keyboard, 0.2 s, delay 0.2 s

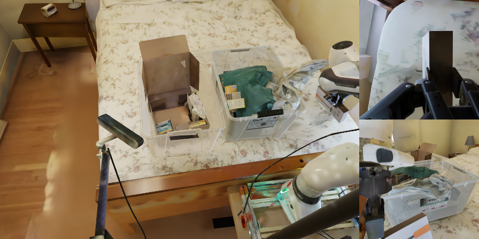R 773 909 726, 40 91 -14, -89 34 -32, 25. Camera 1103, 0 82 57, 100 0 0

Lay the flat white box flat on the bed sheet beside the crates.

> d16 f21 w10 i1 q1 x25
